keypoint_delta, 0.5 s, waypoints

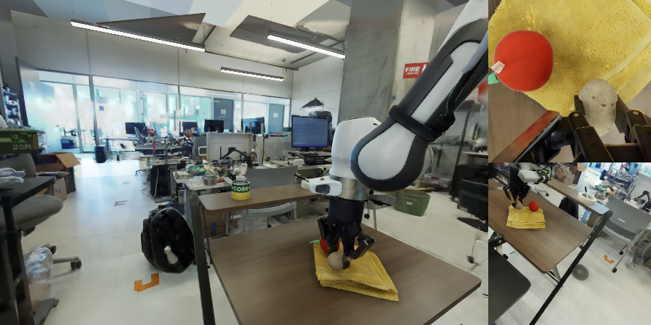R 248 318 447, -1 100 -1, 47 -1 -88, 32. Camera 372, 0 17 99, 100 -3 0

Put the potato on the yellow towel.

R498505503518499474488500531
